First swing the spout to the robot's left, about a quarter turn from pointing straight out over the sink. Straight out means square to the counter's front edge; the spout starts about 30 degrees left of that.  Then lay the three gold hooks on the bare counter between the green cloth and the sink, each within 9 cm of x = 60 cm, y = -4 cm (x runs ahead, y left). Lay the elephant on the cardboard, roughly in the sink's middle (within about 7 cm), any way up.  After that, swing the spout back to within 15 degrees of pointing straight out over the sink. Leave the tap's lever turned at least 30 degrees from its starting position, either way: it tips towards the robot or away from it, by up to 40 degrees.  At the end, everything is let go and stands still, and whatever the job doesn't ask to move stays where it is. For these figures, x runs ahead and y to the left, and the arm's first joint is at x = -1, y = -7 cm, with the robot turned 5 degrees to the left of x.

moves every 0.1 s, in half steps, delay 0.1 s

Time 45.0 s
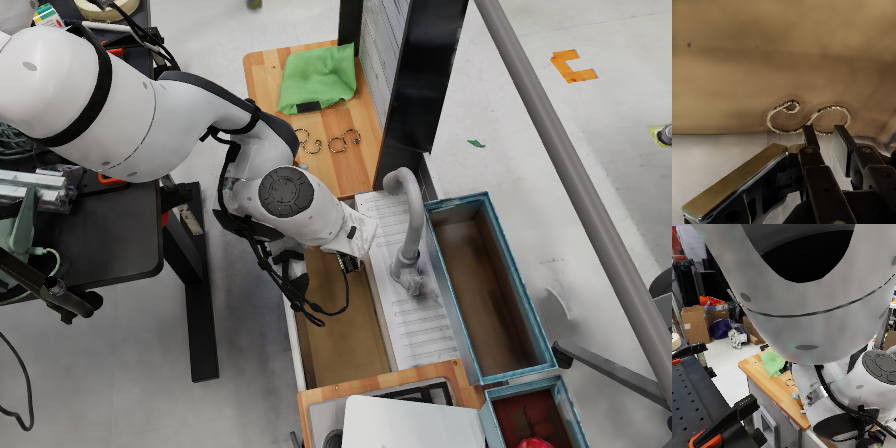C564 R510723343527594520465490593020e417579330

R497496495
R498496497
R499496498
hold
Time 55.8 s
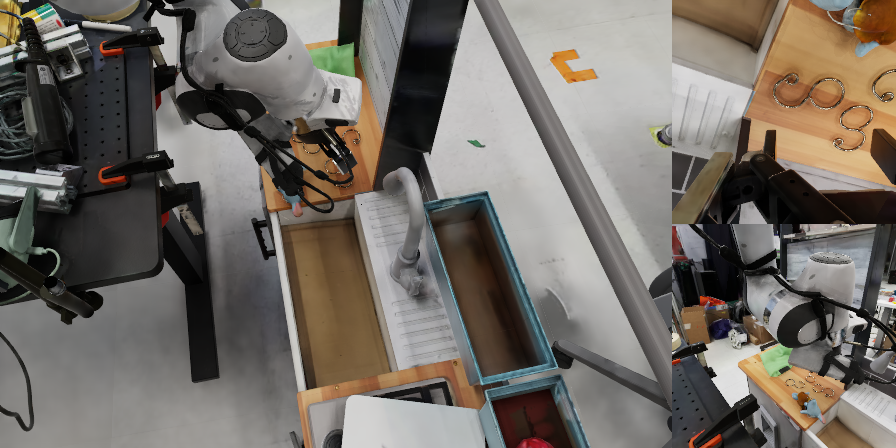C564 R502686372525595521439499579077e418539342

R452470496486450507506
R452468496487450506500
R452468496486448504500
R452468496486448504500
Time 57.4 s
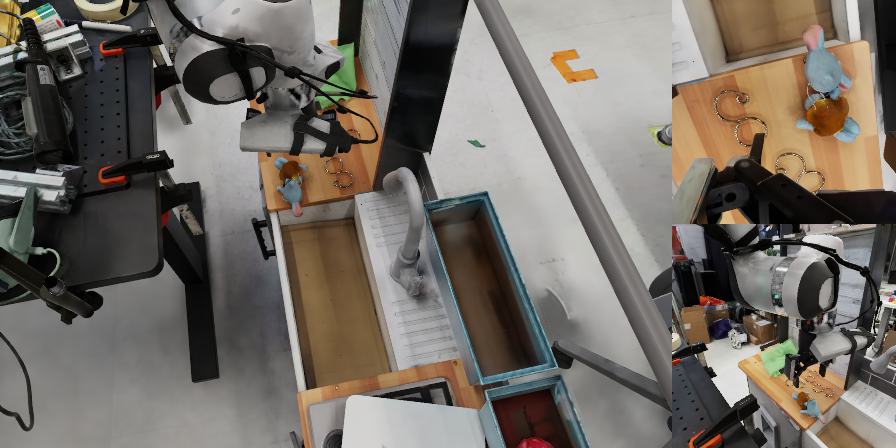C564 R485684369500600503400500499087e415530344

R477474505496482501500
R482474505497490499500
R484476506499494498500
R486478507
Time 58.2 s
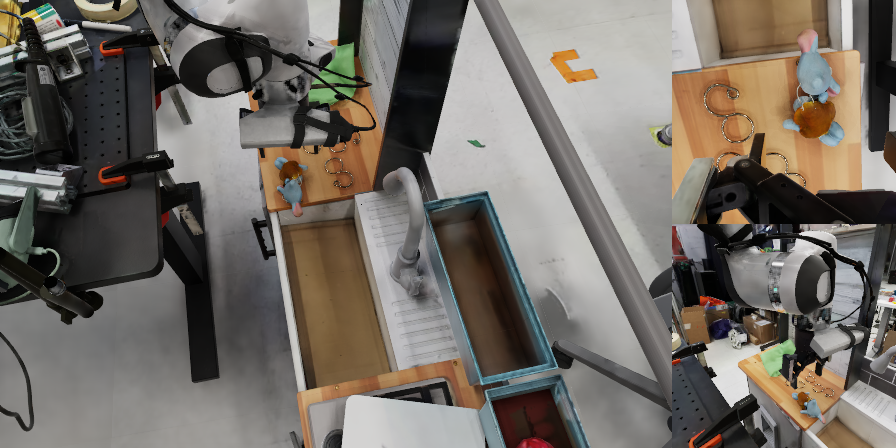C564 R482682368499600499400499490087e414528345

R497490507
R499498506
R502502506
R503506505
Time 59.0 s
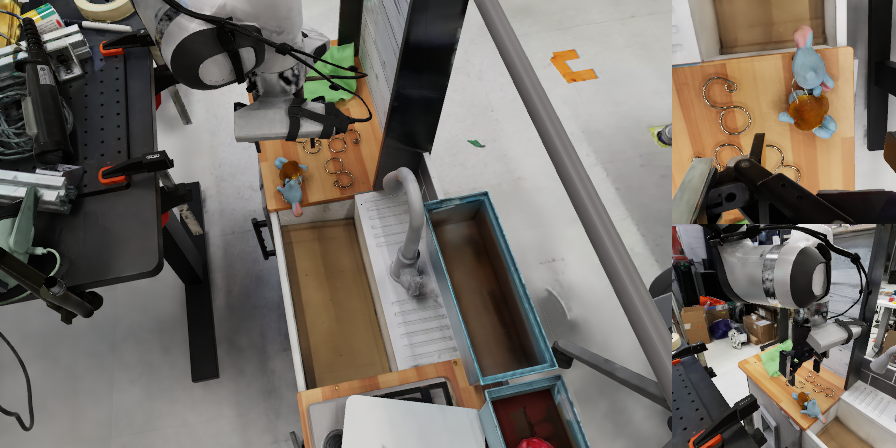C564 R481680369500600499401500489087e413526345

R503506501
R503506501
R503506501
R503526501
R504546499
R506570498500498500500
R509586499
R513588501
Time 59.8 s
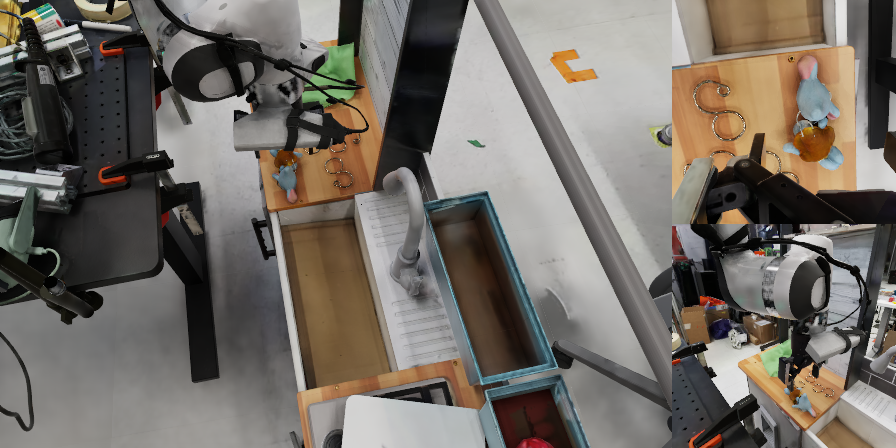C564 R480685369499600501400500490087e415529345

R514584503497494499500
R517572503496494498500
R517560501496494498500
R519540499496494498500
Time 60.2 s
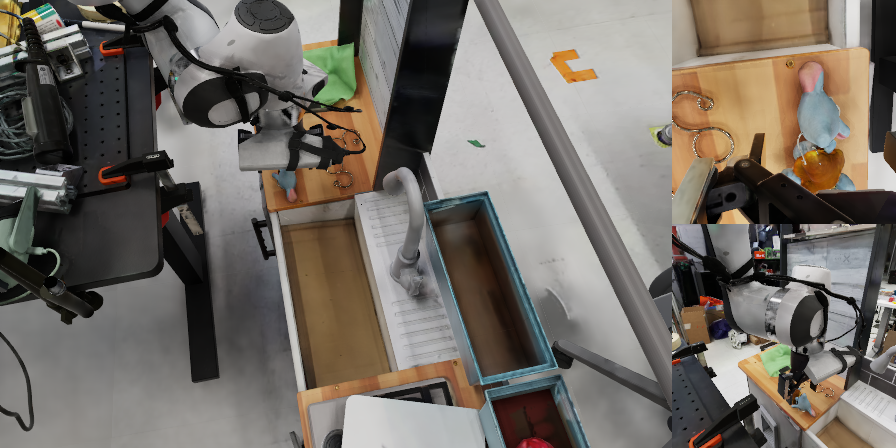C564 R480697369499600502401499490087e419538345

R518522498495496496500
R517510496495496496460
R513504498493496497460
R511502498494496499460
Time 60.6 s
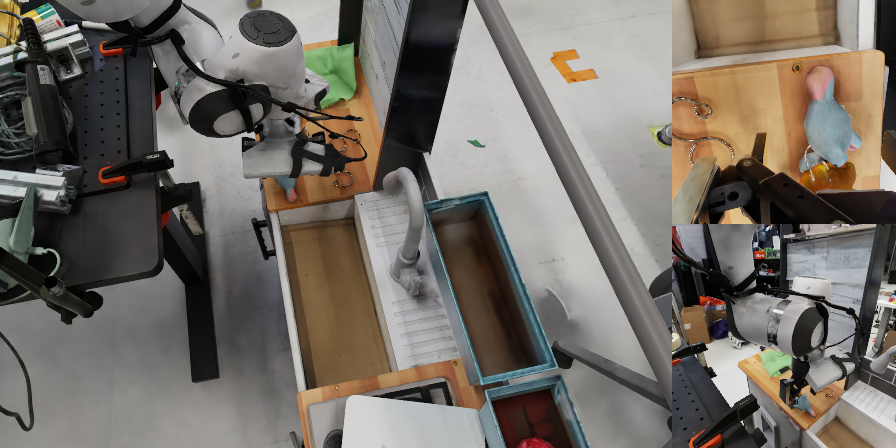C564 R480700369499600502401499490080e420542346

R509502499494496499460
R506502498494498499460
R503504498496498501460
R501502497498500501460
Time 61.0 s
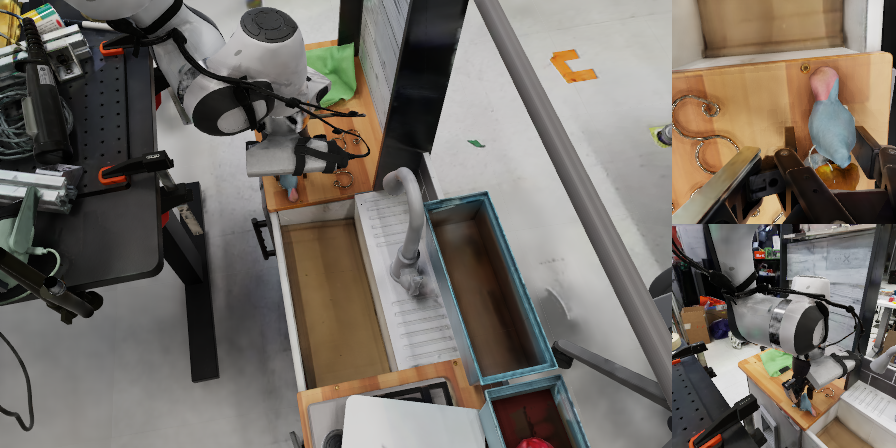C564 R482700369500600501401500488042e421542347

R499502498498500501463
R498480494498500501472
R498458494499500503477
R507440474499512503478
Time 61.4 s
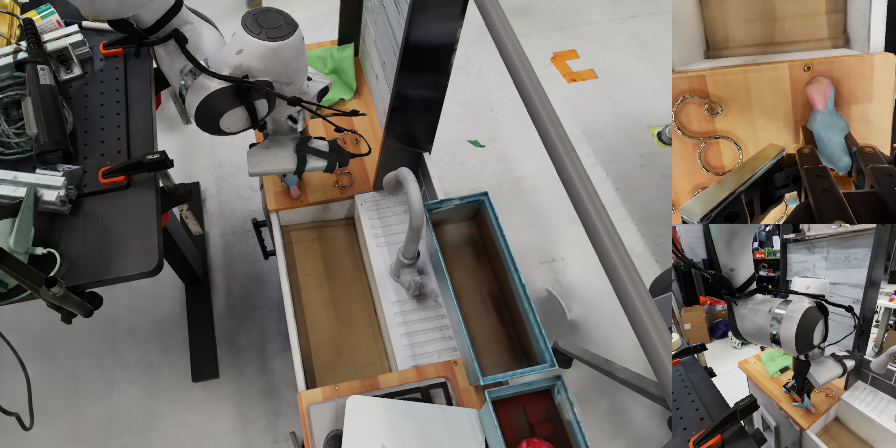C564 R482701369501600500401501488022e421542347

R512424456499522503478
R511426445501530504478
R507436445501530504490
R499448455503526505490
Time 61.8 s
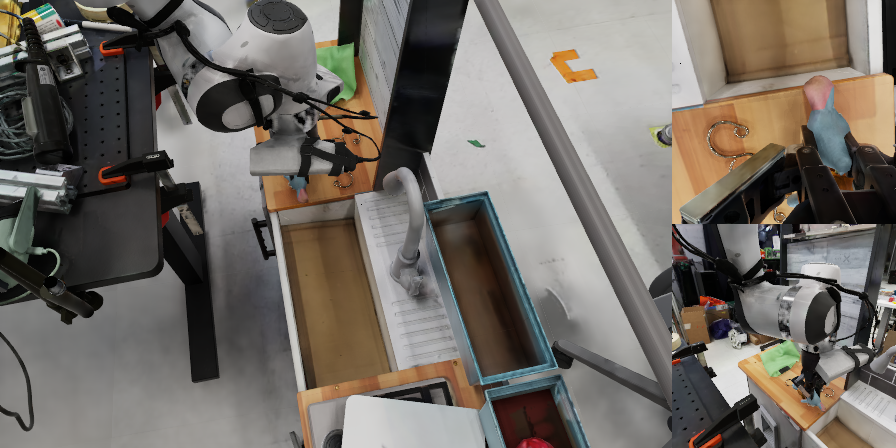C564 R487694363502600498400502497022e419538345

R491462475503520505490
R489468483504518507490
R488470489504516507490
R491470489504514507490
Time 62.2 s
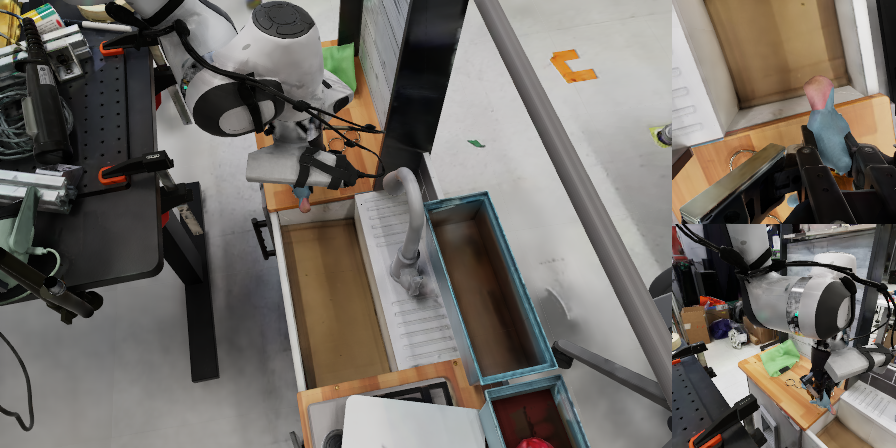C564 R489691357501600497400502507022e418536343

R492470488505512504490
R494470487505512504490
R494472487505512504490
R494472487503512505490
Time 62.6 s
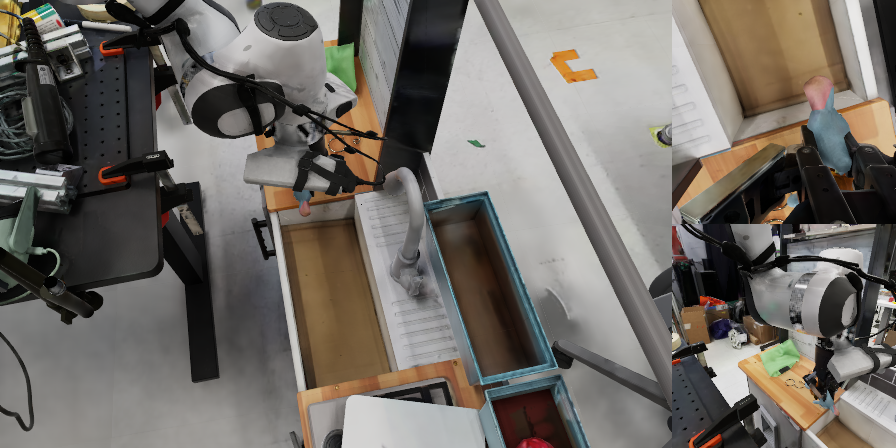C564 R489689354501600497401502512022e417535342

R491474494503510505490
R490476499503506505490
R488478503505504504490
R489480505506504506490
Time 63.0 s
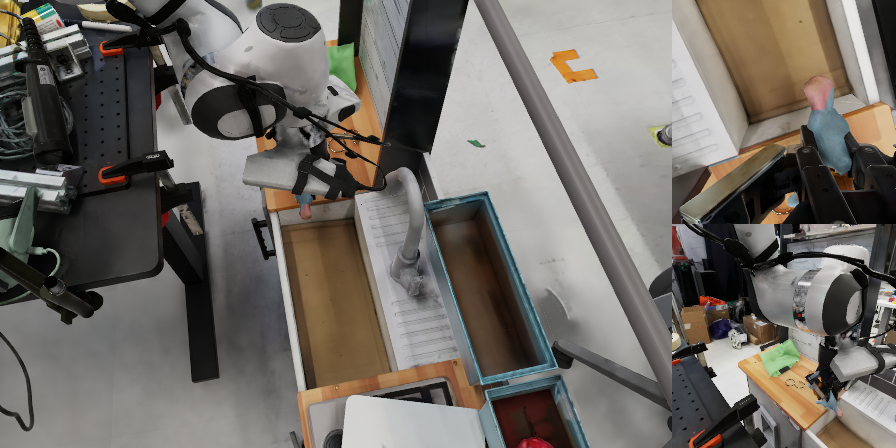C564 R490688352501600496401502515022e417535342

R487482506506504506490
R488482503505504504490
R489482502
R488486501
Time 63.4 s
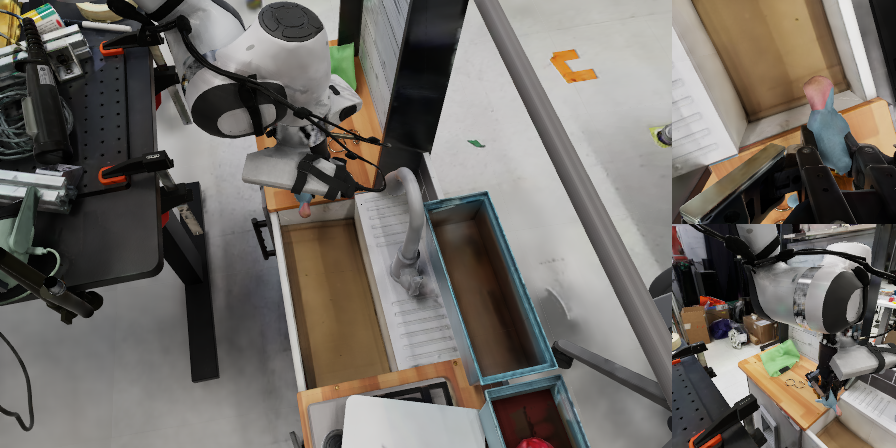C564 R490687353500600498402500517022e416534341

R487492502
R489496502
R494500502
hold
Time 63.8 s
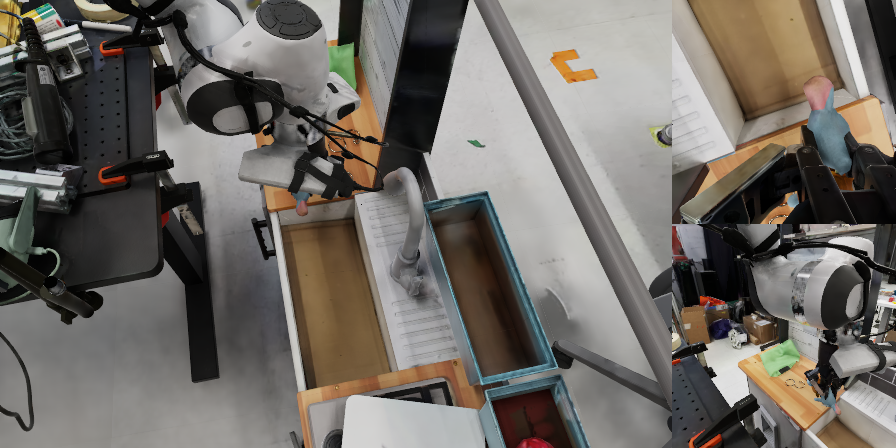C564 R489686353499600499402499517022e416533341

hold
hold
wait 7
R506502494500506500490
R508504490500514500490
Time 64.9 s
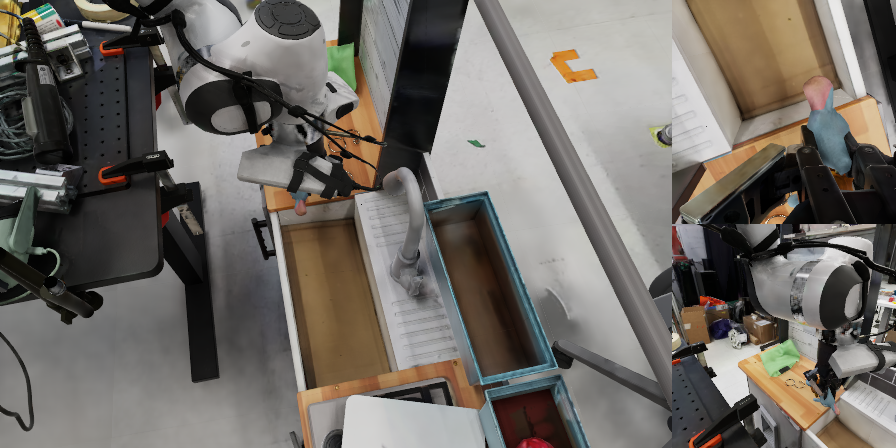C564 R488686353499600499401499517022e415532340

R513508480498528501490
R516510470496540501490
R518516462496550501490
R520520461494554502490
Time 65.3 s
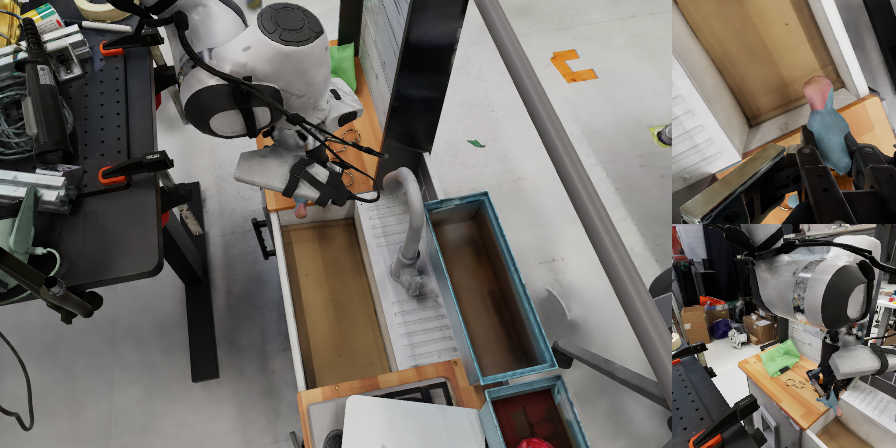C564 R489685350499600500404499529022e415533340

R521524462495556503490
R522528464493556504490
R523532466493558504490
R523532466493558504490
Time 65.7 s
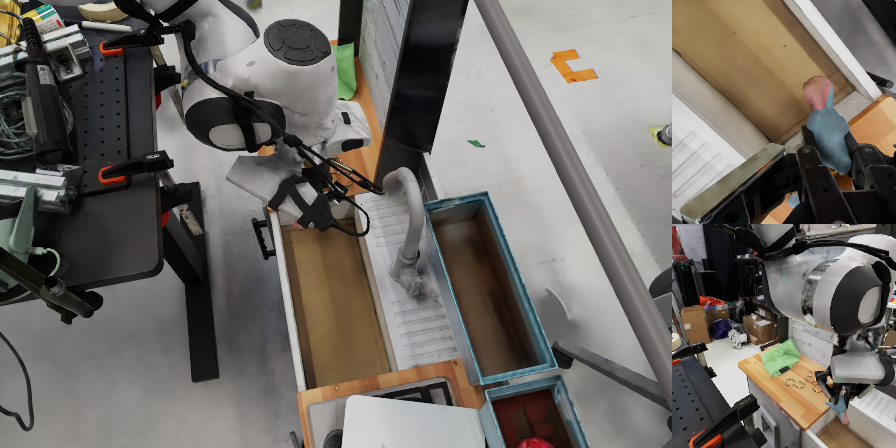C564 R491686344498600500416499554022e416534340

R523532466493558504490
R524532465492558506490
R523532463492558506490
R523532463492558506490
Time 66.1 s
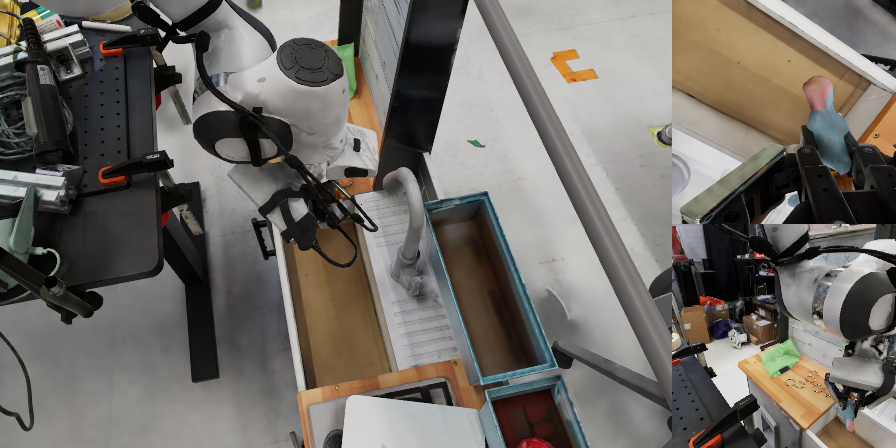C564 R493687339497600499434499575022e417536340

R523534463493558504490
R523534463493558504490
R523534463492556506490
R523534463492556506490
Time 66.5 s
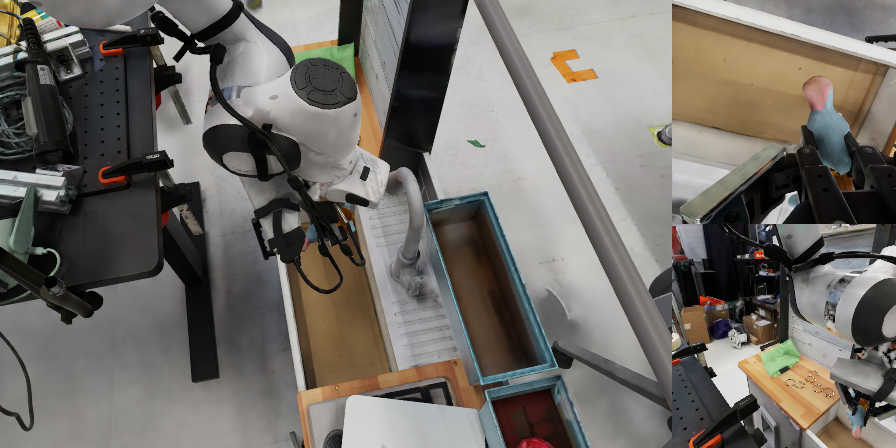C564 R496689333496600499458499591022e418540341

R523534466492556506490
R521534467492558506490
R519536468492558506490
R518538469492558506490
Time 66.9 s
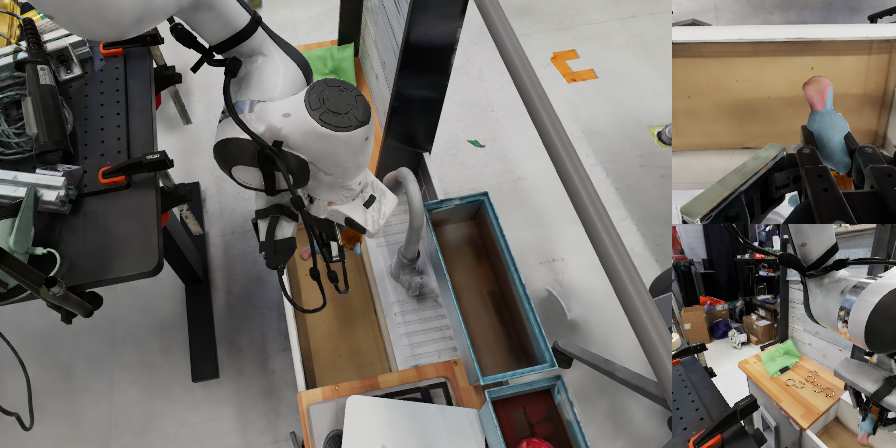C564 R498691328494600499484500599022e420544341

R517542472492556506490
R517544475493556504490
R518562469494544506490
R518578466494532506490
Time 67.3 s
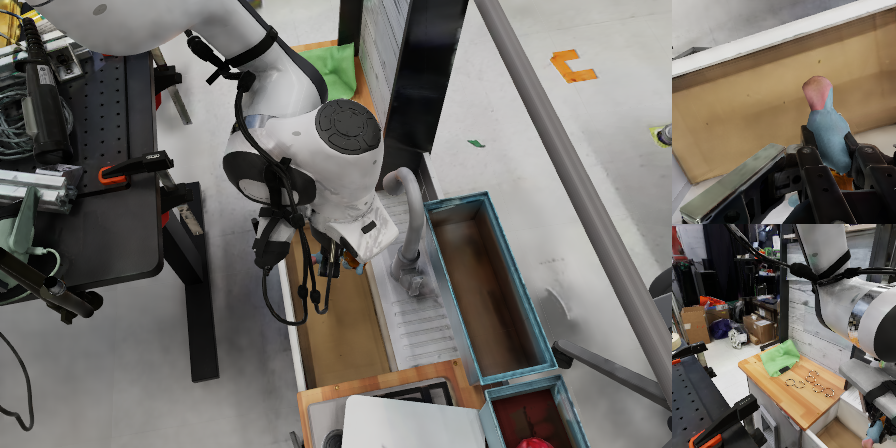C564 R500694324494600500512501599022e421549342

R517598467493520504490
R514608474495512503490
R511590483495506503490
R508584487495506503490
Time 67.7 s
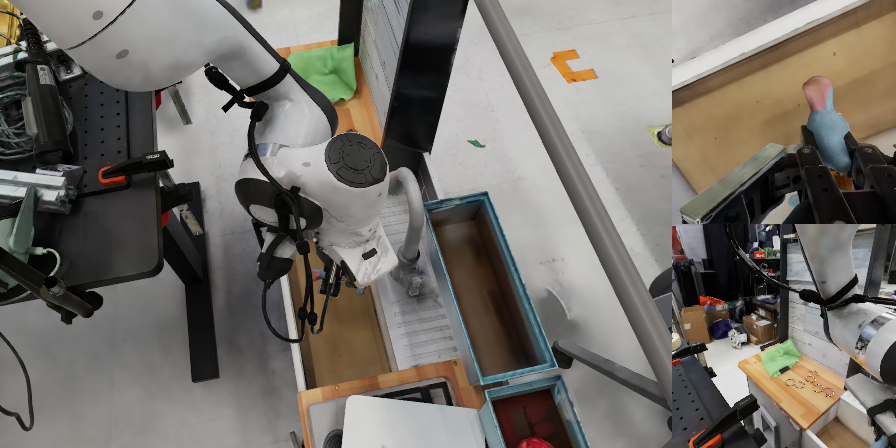C564 R501704320493600500520501598022e422558341

R509574489495504503490
R508572490496504505490
R503568493498504504490
R499568496498504504490
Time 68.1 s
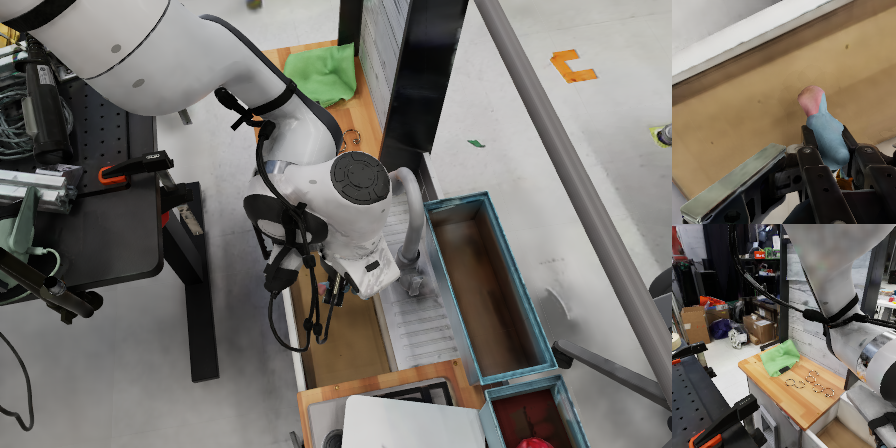C564 R503710319493600500521502598021e423566341

R494568499
R493568500
R491564501
R489562502
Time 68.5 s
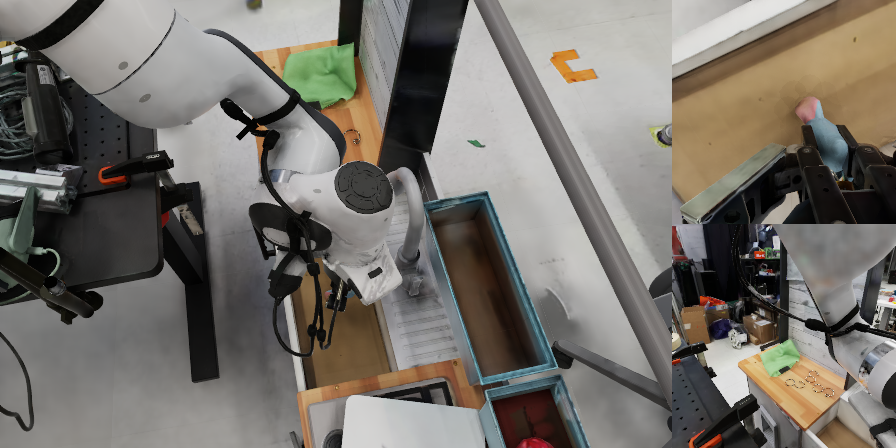C564 R504714318493600499521502598022e422571341

R491558504
R492556503
R498544504
R501532502
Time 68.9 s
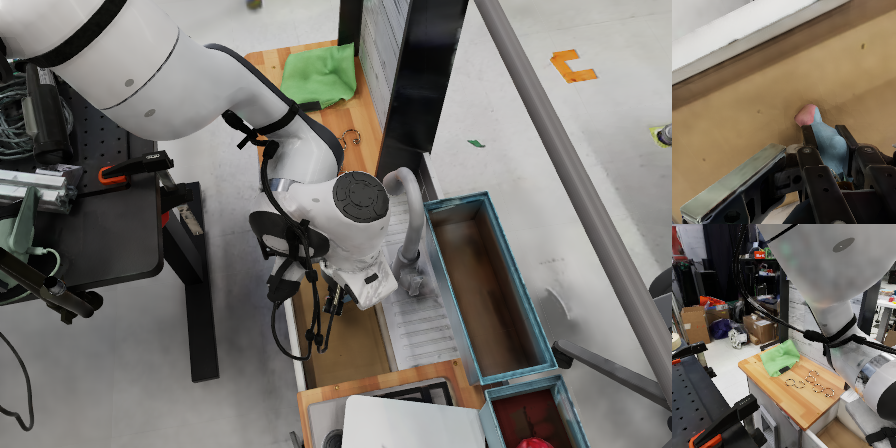C564 R503719318492600500521502598022e422576341

R501522502
R499520503
R495520503
R495520503498502504540
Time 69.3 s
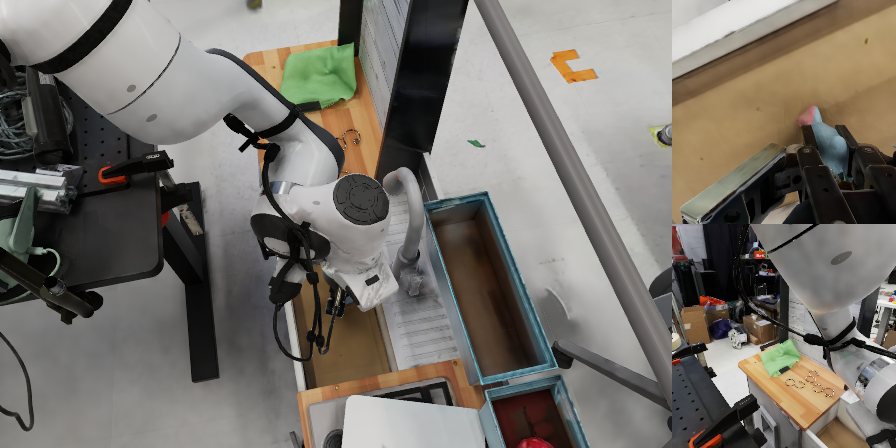C564 R503720318492600500521502598022e422578341

R495518503497502502540
R495516503497502502540
R497512502497502502540
R501502497497500499531
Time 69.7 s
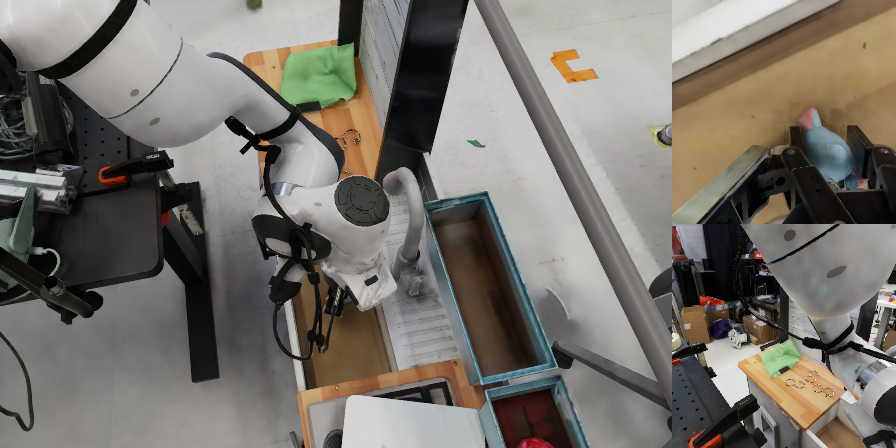C564 R503723319491600500522502597044e421580341

R502494492497500499522
R502490492497500499513
R500492493497500499505
R499494498
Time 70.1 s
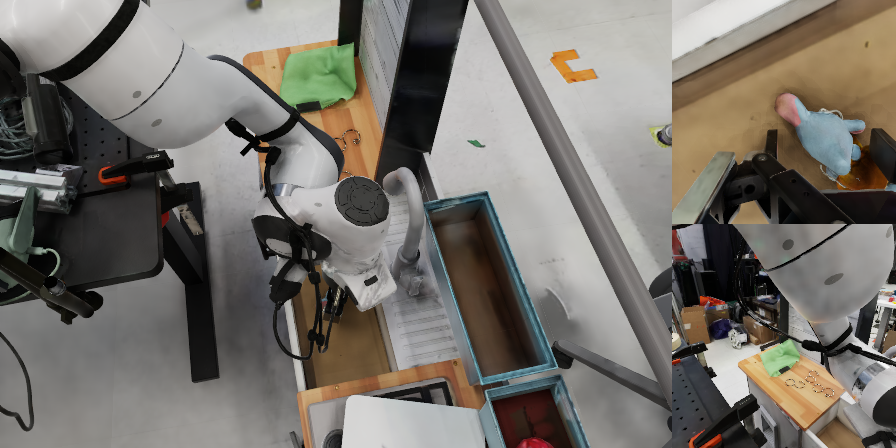C564 R503723319491600499523503597070e421582342

R498494501
R498494501
R497494499
R497494499
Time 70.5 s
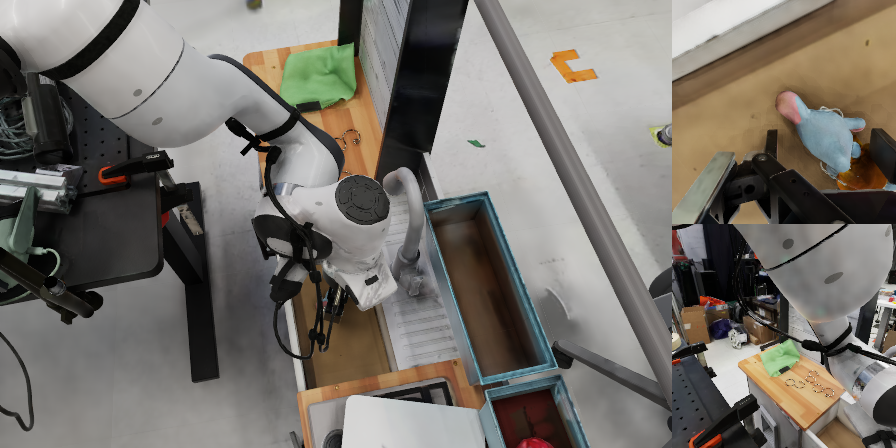C564 R503723318491600498523504597070e421581342

R496496498
R496498501
R494498502
R496500501
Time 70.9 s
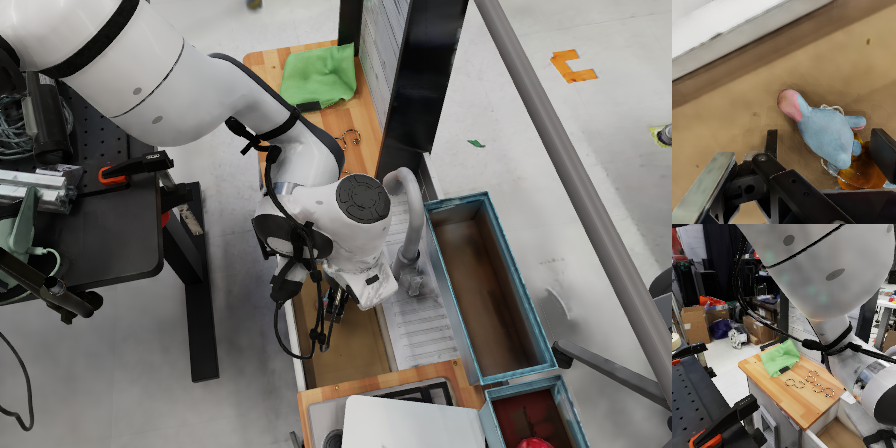C564 R503723318491600498522504597070e421581342

hold
hold
hold
hold
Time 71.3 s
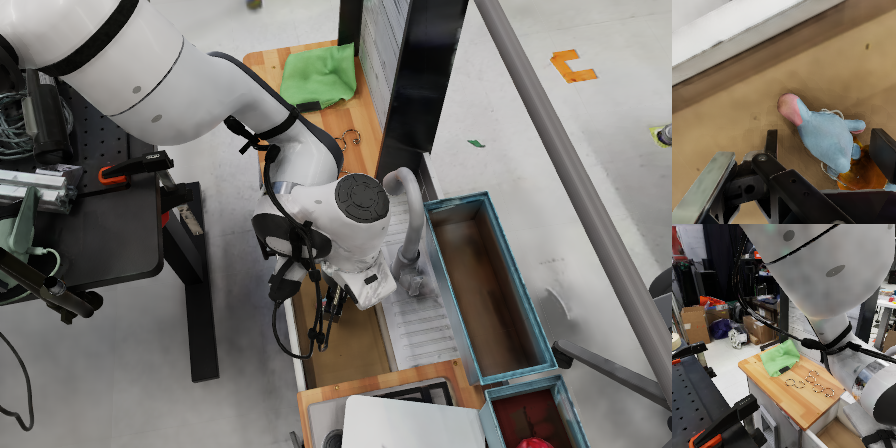C564 R502723318491600498522504597070e421580342

hold
R502476499
R502452499
R502410503
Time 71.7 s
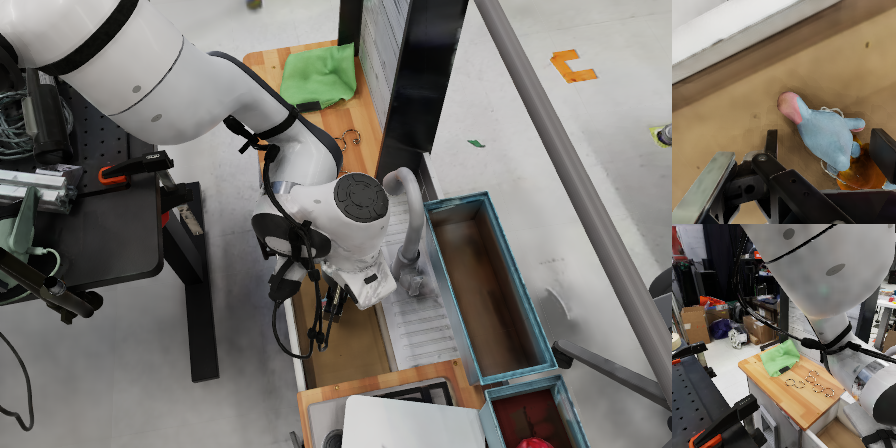C564 R503722318492600498522504597070e422578342

R500376507
R502354521501494490460
R500342533502488477460
R497342550502482467460
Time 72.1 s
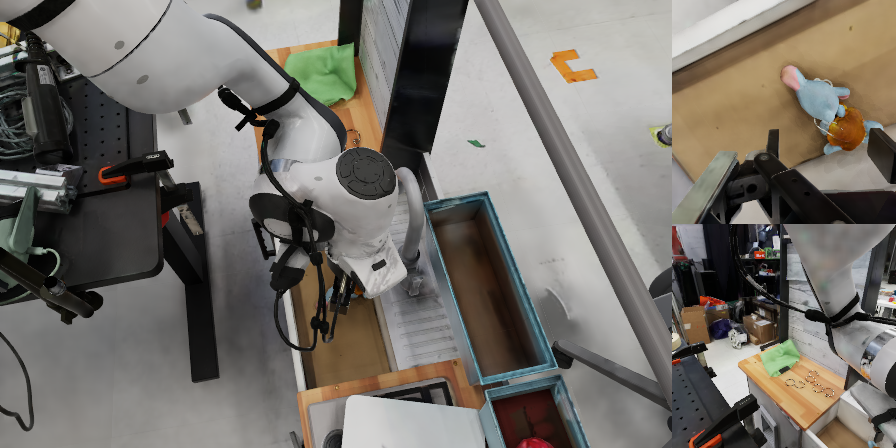C564 R507706318497600497522504597064e422564342

R492344560503478465460
R490344564502474463460
R492344563502474460461
R495344558502474460470
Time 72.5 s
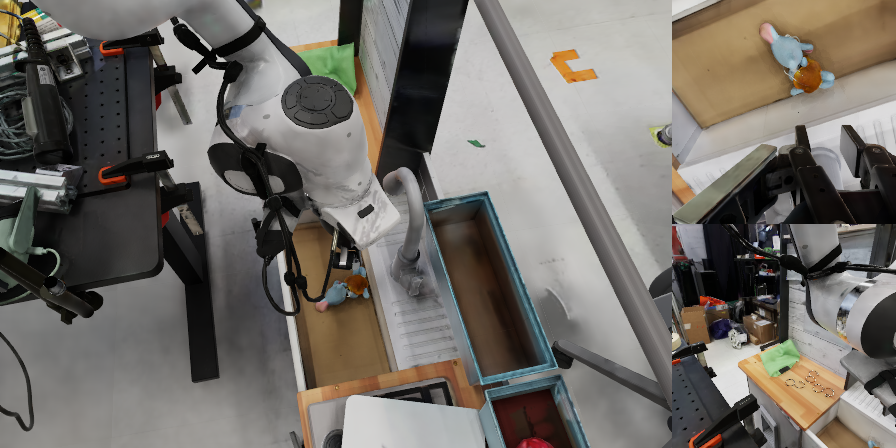C564 R511684325518598496515501599026e419541343

R499344553501474458479
R506346549500474460489
R511348546498474458500
R528372542497476466500
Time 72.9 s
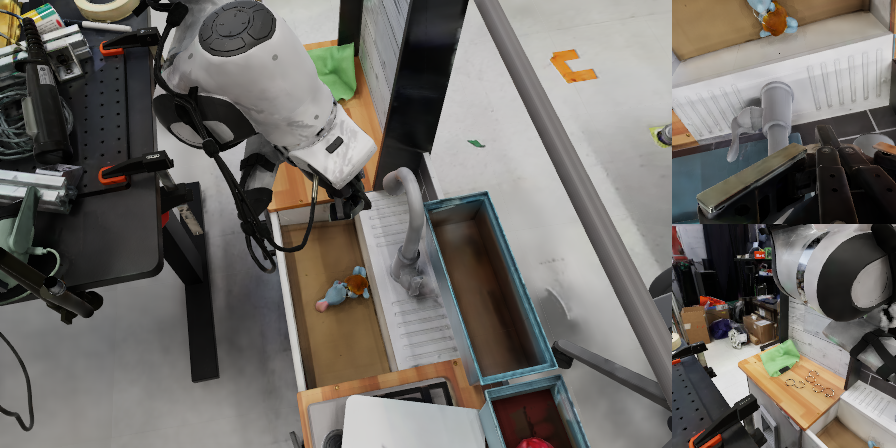C564 R513661334540592500504499600000e412524342

R540394536498480475500
R560426530497486492500
R579448525498490504500
R593468520496494512500
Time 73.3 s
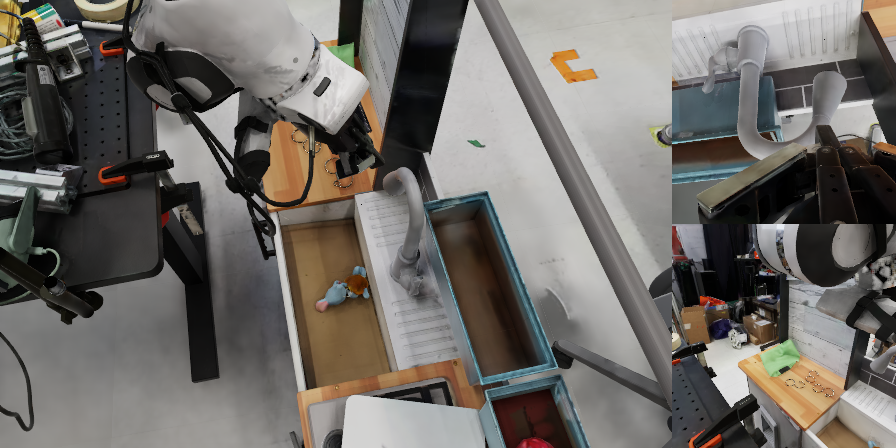C564 R517646341550586503496499600000e406517342

R607480520497496517500
R609502516499498520500
R606526511500500522500
R588556499500502522500
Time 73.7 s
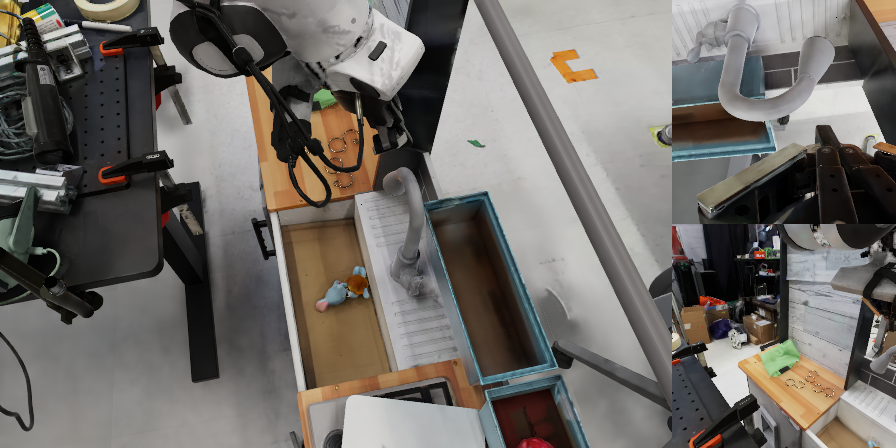C564 R527641345543590503493500600000e408518346

R572578489500502522500
R556588482501502519500
R547588481501502519500
R521562481501502512500
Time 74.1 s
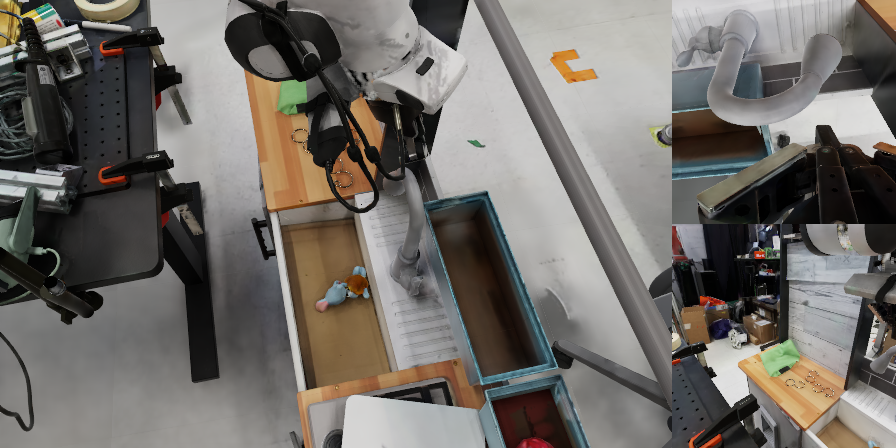C564 R532650345533594502493500600000e414526347

R499538484500502507500
R473518484
R455506482
R442500474
